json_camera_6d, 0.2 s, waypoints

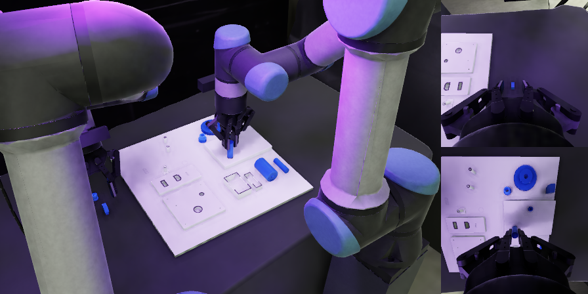R 25 -15 1186, 0 76 65, 85 -34 40, 14. L -271 108 1069, 25 93 27, -85 35 -41, 43. Camera 835, 0 -76 -65
{"right": {"position": [0.025, -0.015, 1.186], "rotation": [-0.529, -0.550, 0.646, 0.848, -0.344, 0.402], "gripper": 0.014}, "left": {"position": [-0.271, 0.108, 1.069], "rotation": [0.471, 0.127, -0.873, -0.846, 0.347, -0.405], "gripper": 0.043}}

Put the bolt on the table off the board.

{"right": {"position": [0.025, -0.031, 1.173], "rotation": [-0.527, -0.547, 0.650, 0.850, -0.343, 0.400], "gripper": 0.000}, "left": {"position": [-0.271, 0.107, 1.069], "rotation": [0.461, 0.120, -0.879, -0.849, 0.349, -0.398], "gripper": 0.043}}
